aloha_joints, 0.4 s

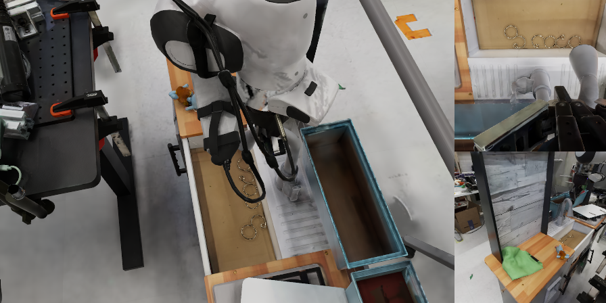R joints -24 48 1 -90 2 140 -28, 651 -273 359, 5 1 -100, -6 100 1, 0. Camera 543 -573 941, 6 45 -89, 99 -16 -1
[-0.416, 0.839, 0.014, -1.565, 0.027, 2.448, -0.487, 0.00]

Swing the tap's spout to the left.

[-0.353, 0.818, 0.017, -1.611, 0.023, 2.494, -0.412, 0.00]
